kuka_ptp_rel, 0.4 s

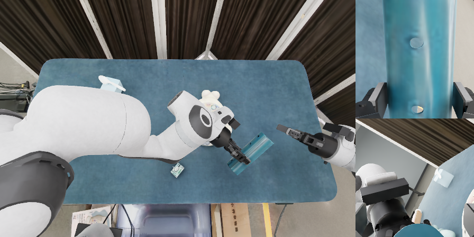R joints -38 26 -6 -122 68 74 -136, 464 -359 232, 30 95 1, 47 -14 -87, 85. L joints 9 32 -50 -123 -62 141 28, 370 -242 162, -34 -79 -50, -67 -18 73, 56. Camera 219 -11 852, 35 2 -93, 12 -99 2

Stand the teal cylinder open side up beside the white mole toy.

R: PTP_REL {A1 1.82, A2 -5.78, A3 0.96, A4 -9.82, A5 0.97, A6 3.37, A7 -2.69}
R: GRIP(84.8)
L: PTP_REL {A1 12.52, A2 2.73, A3 -2.29, A4 -3.80, A5 -7.54, A6 -12.79, A7 9.91}
L: GRIP(39.3)
